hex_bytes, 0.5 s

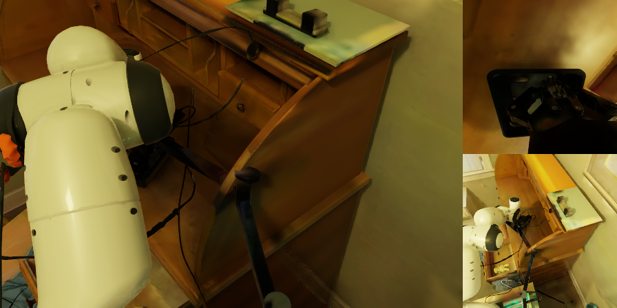R -245 829 834, -2 100 -6, -36 -7 -93, 28. Camera 1026, 0 68 74, 100 1 0

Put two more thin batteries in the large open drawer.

7FC803800800800800A6C
